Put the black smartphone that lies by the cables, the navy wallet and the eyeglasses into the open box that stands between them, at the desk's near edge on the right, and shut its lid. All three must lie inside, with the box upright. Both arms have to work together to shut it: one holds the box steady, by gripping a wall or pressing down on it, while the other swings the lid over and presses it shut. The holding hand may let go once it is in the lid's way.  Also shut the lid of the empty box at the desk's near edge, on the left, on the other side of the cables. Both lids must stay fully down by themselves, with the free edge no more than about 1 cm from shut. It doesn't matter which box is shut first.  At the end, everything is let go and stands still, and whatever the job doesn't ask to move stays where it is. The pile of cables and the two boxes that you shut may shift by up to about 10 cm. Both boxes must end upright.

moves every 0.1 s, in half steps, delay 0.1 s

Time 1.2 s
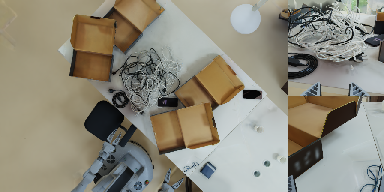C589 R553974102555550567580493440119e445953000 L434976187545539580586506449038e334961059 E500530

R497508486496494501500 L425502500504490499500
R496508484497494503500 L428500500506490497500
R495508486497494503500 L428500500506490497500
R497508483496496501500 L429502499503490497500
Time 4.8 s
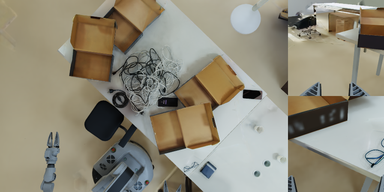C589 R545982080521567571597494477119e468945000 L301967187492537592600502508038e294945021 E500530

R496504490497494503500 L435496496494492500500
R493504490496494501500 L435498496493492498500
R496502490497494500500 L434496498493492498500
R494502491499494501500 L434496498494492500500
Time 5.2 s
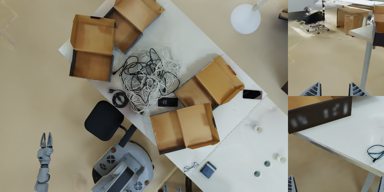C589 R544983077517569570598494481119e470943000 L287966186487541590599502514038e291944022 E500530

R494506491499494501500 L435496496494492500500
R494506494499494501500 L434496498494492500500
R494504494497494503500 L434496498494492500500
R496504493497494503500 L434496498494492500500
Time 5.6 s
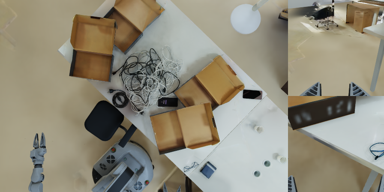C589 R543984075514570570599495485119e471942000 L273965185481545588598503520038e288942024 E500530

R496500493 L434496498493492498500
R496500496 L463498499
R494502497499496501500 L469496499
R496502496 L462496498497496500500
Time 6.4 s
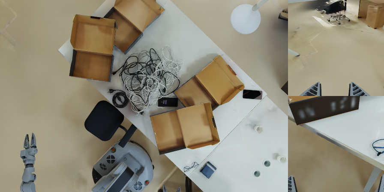C589 R542985073511572569599496489119e473940000 L255964184475549584596504526038e284939028 E500530

R499500499 L480498500497498500500
L483498500
R499500499 L486498500
L487500498499498499500
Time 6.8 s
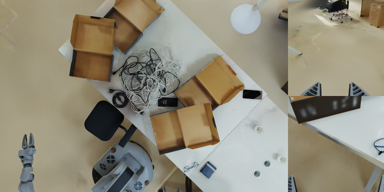C589 R542985073510572568599496490119e474939000 L251964184474550583596504528038e283938029 E500530

R497502500 L487498498
R497502500500498500500 L489500500e486486500
L492500500e486484497
L494500500
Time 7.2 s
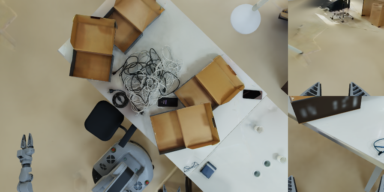C589 R542985072510572569599496490119e474939000 L249964184474550582596504528038e281937029 E500530

R497504500
R497504500
hold
hold
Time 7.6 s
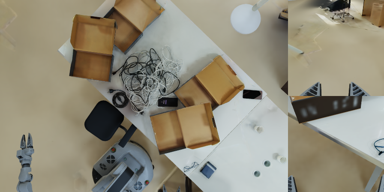C589 R542985073509572569599496490119e474939000 L248964184473550582596504528038e281936030 E500530

B505501497
B509502494
B514503491
B518504491
B520505490
B521506490
B521506490
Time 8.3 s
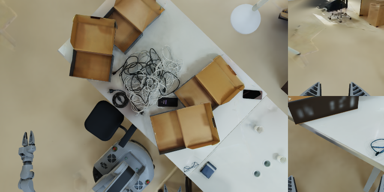C589 R545985073510572568599496489119e475939000 L253964190475550583596504527038e283936034 E500530

B521506489
B521506489
B521506490
B521506490
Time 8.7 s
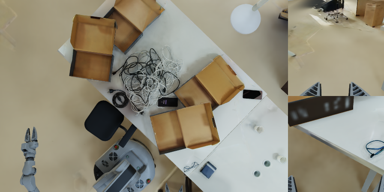C589 R548985075512572568599496487119e475939000 L259964198477550583597504525038e285936042 E500530

B521506490
B521506490
B521506489
B521506490
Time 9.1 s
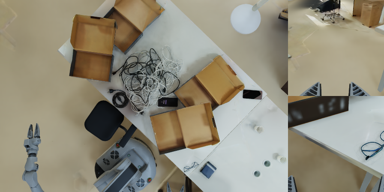C589 R551985076513572568599496485119e476939000 L264964205479550584597504523038e287936049 E500530

B521506489
B521506490
B521506490
B521506489
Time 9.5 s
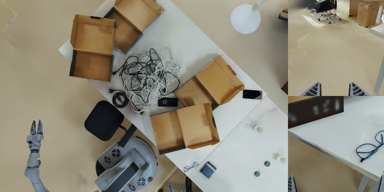C589 R554985078515572568598496483119e477939000 L270964213480550584598504521038e290936056 E500530

B521506490
B521506490
B521506490
B521506490
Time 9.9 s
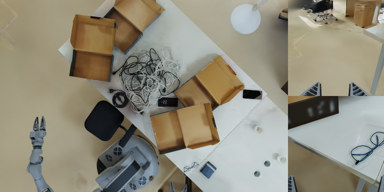C589 R557985079516572567598496480119e478939000 L277964220482550585598504518038e293936063 E500530

B521506489
B521506489
B521506489
B521506490
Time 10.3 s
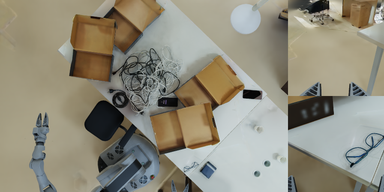C589 R560985080518572567598496478119e479939000 L283964227484550585599504516038e296936070 E500530

B521506490
B521506490
B521506490
B520506490
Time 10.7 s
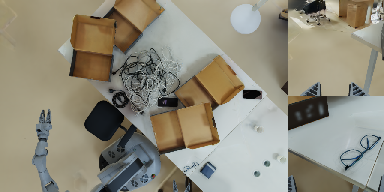C589 R564985081519572566597496476119e480939000 L289964234486550585599504514038e299936076 E500530

B520506490
B520506490
B521506489
B521506489
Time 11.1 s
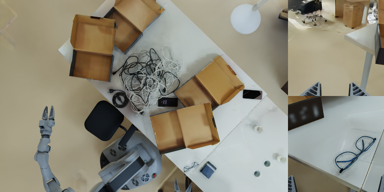C589 R567985082521572566597496474119e481939000 L296964241488550586599504512038e302936083 E500530

B521506489
B521506490
B521506490
B521506490
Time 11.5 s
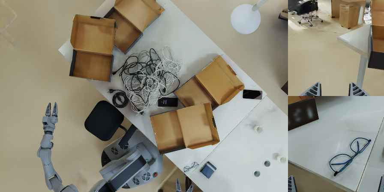C589 R570985083522572566596496472119e483939000 L303964248490550586599504510038e305936090 E500530

B520506490
B520506490
B520506490
B520506489
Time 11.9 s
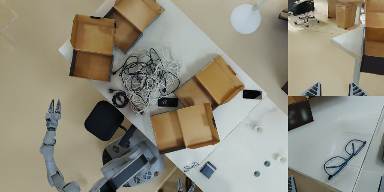C589 R574985084523572565595496470119e484939000 L310964255491550586600504508038e309936096 E500530

B521506489
B521506490
B521506490
B521506490
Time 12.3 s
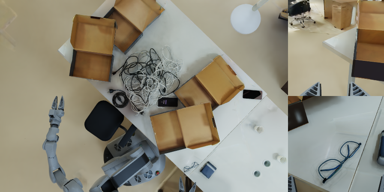C589 R577985085525572565595496468119e485939000 L317964261493550586600504506038e313936103 E500530

B521506490
B521506489
B521506490
B521505490
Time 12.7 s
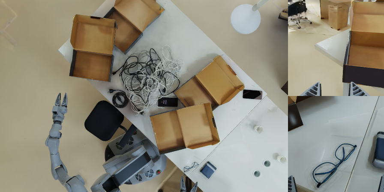C589 R580985086526572564594496466119e486939000 L324964268495550586600504503038e316936109 E500530

B521505490
B520505489
B521505489
B521505489
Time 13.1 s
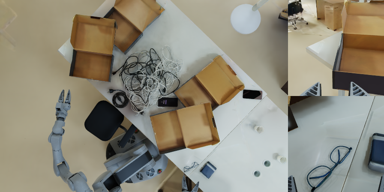C589 R583985087527572563593496464119e488939000 L331964274497550586600504501038e320936116 E500530

B521504490
B521504490
B521504490
B521503490
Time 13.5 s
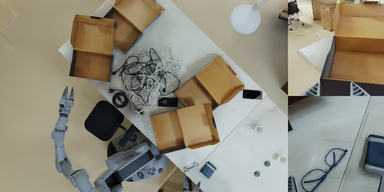C589 R586985088529572563592496462119e489939001 L338964280499550586600504499038e324936123 E500530

B521503490
B521502490
B522502490
B522502489
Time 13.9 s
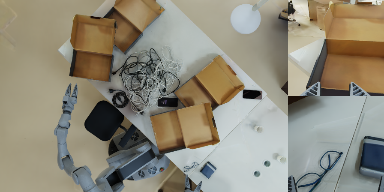C589 R590985089530572562592496460119e490939004 L345964286501550586600504497038e328936129 E500530

B522503490
B522503490
B522503489
B522503489
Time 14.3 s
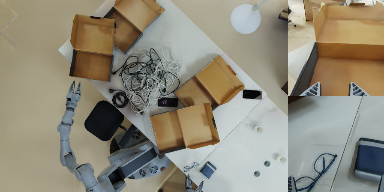C589 R593985089531572562591496458119e492939006 L353964292502550586600504495038e332936135 E500530

B521502489
B521502490
B521502490
B521503490
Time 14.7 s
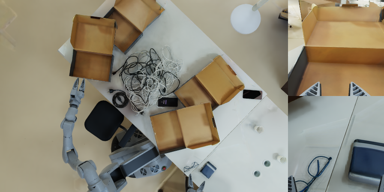C589 R596985089533572561590496456119e494939009 L361964297504550586600504493038e337936141 E500530

B522503490
B522503490
B522503490
B522503490
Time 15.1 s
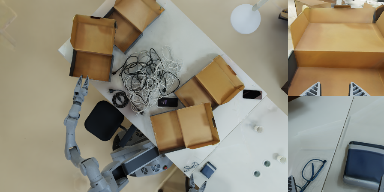C589 R600985090534572560589496454119e495939012 L369964303506550586599504491038e341936147 E500530

B522502489
B522502489
B522502489
B522503490
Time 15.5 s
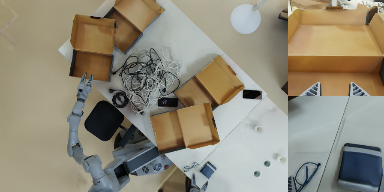C589 R603985090535572559588496452119e497939014 L377964308508550586599504488038e346936153 E500530

B522503490
B522503490
B521503490
B521503490
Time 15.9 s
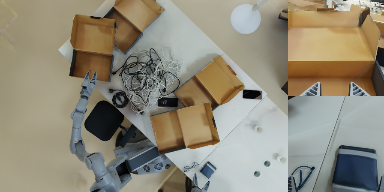C589 R607985090537572559587496450119e499939017 L385964313510550586599504486038e351936158 E500530

B521503490
B522503489
B522502490
B522502489
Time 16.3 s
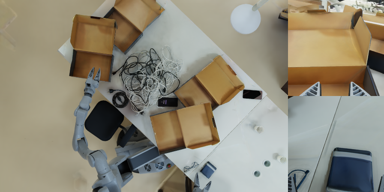C589 R610985090538572558586496449119e501939019 L393964318512550586599504484038e356936164 E500530

B522502490
B522503490
B522503490
B522503489
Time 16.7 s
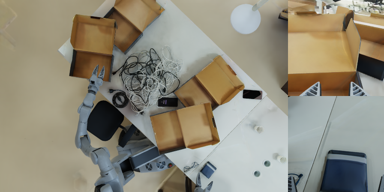C589 R614985090539572557585496447119e503939021 L402964322514550585598504482038e361936169 E500530

B522503489
B522503489
B517502493
B512501496
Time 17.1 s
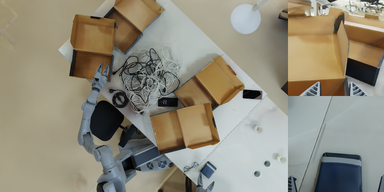C589 R617985090540572556583496445119e505939024 L410964327515550585598504480038e366936175 E500530

B507500498
hold
hold
hold
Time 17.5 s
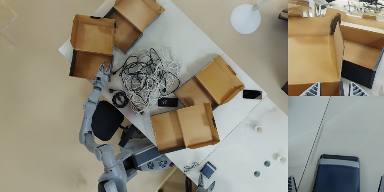C589 R618985091541572556583496445119e506939025 L413964328516550585598504480038e368936178 E500530

R498502499497500501500 L507500523494496505500
R496506499495500503500 L516498547487494508500
R498506499494500505500 L532494558485496508500
R499504502 L533490561487496506500e528464603
R503504499495502503500 L533490561487496507500e527452599
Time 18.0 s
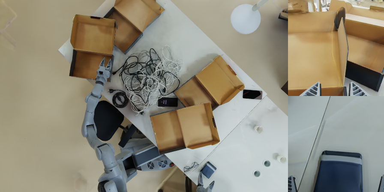C589 R617987091539575554583497445119e507938025 L415965337509558581598508483038e373934192 E500530

R499508497494502505500 L526492563486496510500
R501506498495502503500 L528490563487496508500
R501506498495500503500 L531488562487496508500
R500508500495500503500 L526490563487496508500e544412585
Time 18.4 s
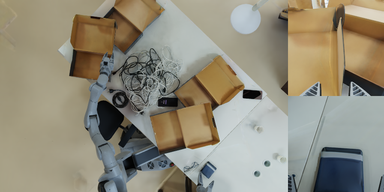C589 R617989091537577552583497445119e508937026 L420965349503567574598512486038e381923211 E500530

R501504498495502503500 L524488564487494508500e546394580
R500506500494502505500 L514496563491494508500
R500506500495502503500 L512500561494496505500
L504498539
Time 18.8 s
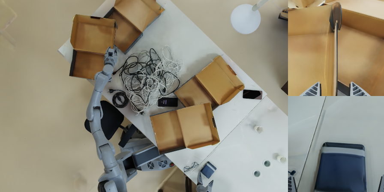C589 R616991091535580549583498444119e510937027 L425968361497574568598516487038e391907226 E500530

R502502501496500501500 L500498532
R500504500 L501516530
R503500499497500501500 L497516529e531462516
L498504518e522470511
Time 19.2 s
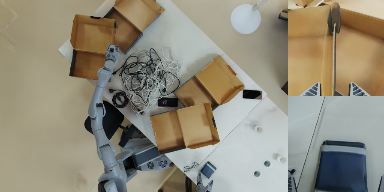C589 R615992091534581547583497444119e510936027 L426971367496574567598517487038e397899230 E500530

R503500499497502501500 L496504513
R501502498 L500512513
L502508513
R503500499497500501500 L502502513
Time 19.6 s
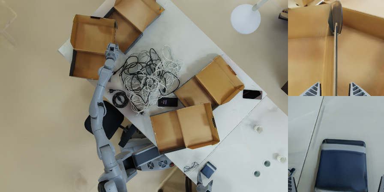C589 R615992091534582546583498444119e511936028 L426973370496574567598517488038e400895232 E500530

R501502498e508490496 L500504513
L500504513
R503500497 L500502513
R502500501 L501500511
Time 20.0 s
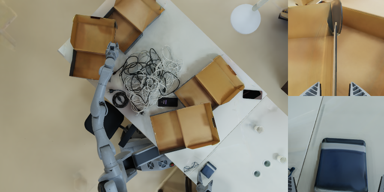C589 R615992091533582546583498444119e512935027 L426975372496574567598517488038e404894233 E500530

R499502502 L500498506500500500461e513506504
L501496503500500500461e508508502
L509502497499500497483
L505504497
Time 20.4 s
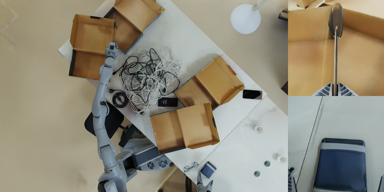C589 R615992090533583546583497444119e512935027 L425975373495574568598518488004e405894233 E500530

L505504497
L504502499
L503502499
hold
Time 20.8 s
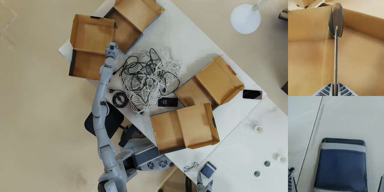C589 R615993091533583546583497444119e512935027 L425975373495574568598518488003e405894233 E500530

hold
hold
R512506508497502501500 L500494494509500499497
R524512516498506499500 L498486487520500496497
R533510517501506498500 L489498476527500500497
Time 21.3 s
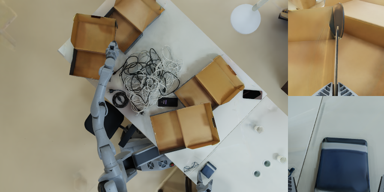C589 R616994092533583545582497443119e513935029 L427971373497570571598515489003e400899231 E500530

R524514516 L486502472530500499497
R523516514501502498500 L489496474530500497497
R519516512 L487490475530498497497
R512518510 L486488477532498498497
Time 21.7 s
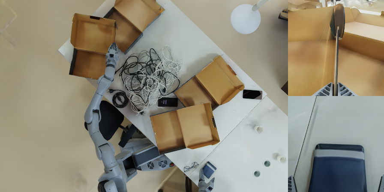C589 R621998095535583544581497441119e514936034 L427968369499553585598515492003e385917219 E500530

R511516506 L487488475532498498497
R510514503 L489490474530498497497
R508512502 L490492472530498497497
R506510502 L490492472533500496497
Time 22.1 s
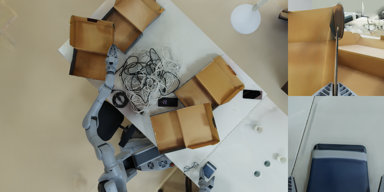C589 R622999097535583544581498441119e515937036 L426963364500532595599514496003e379927207 E500530

R506510502 L491494470531500495497
R506508500 L491498470531498495497
R506506500 L490498472531498495497
R506504500 L491502470531498495497
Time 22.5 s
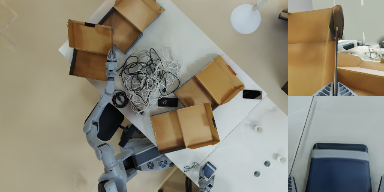C589 R622999097535583544581498441119e515937037 L425960358501509600599512498003e379936198 E500530

R506504500 L491504470531498495497
R504502499 L492506472526498496497
R504502499 L493508475525500495497
R505500497500502500460 L496510486513500498537e535524496
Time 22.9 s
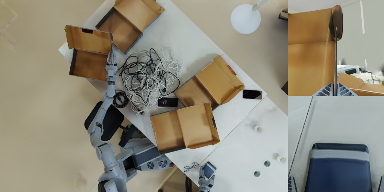C589 R623999098535583544581498441119e515937038 L423958352501486599600509500003e385943195 E500530

R505500497500502500460 L497512495503498499537e516514495
R503498497498502499470 L501506498500498500525
R503498497498500499476 L501498498500500500505
R503500497500500500476 L503496499
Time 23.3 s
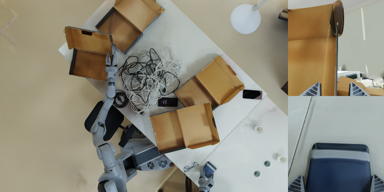C589 R623999098535583544580497441094e515937038 L423960351500483599600508501038e389945195 E500530

R500500500500500500476
hold
R500488500 L500494475497504501500
R500478500 L500490448492510504500
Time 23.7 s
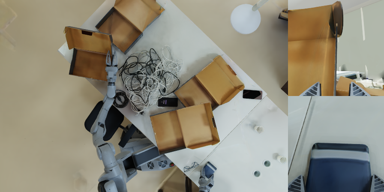C589 R623999098535583544581497441094e515937038 L424959350501484599600508500039e387945194 E500530

R497470503500498500490 L493474443486512504500
R492470506503496499490 L488456450482512505500
R494480505 L495466469488508505500
R491486503502496501490 L497464495489502503500
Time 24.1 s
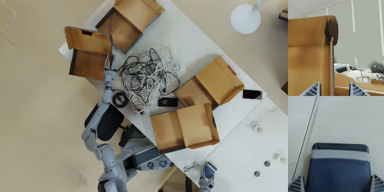C589 R622999098535582544581497442094e515936037 L424952341509492599599509492039e373938185 E500530

R486484506502494501490 L499448516486500498500
R485480508502494501490 L507426523488500498500
R489488507 L508454513491500501500
R485488508502494501490 L510452514491502501500
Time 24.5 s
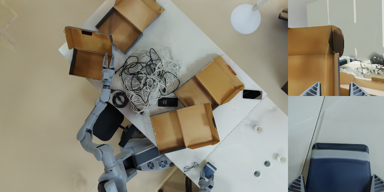C589 R621996099534582546583497445094e515935035 L422943343508501600599508492039e367931185 E500530

R479482514503490499490 L506442521488500498500e490476520
R476480516503490499490 L509426524488500498500e494474527
R482488511503494499490 L513456512492502500500
R484488510503494499490e498492480 L515452513492502500500
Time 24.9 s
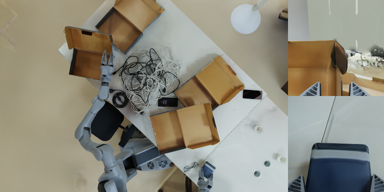C589 R617992101532581549586497449094e515935032 L422932348507509599600506492039e365926189 E500530

R480486510502492501490e500488479 L507446519488500498500
R485484508501492498490 L510436520492500500500
R488482511501492498490 L514452515492500500500
R486488510503492499490 L511460512494500500500
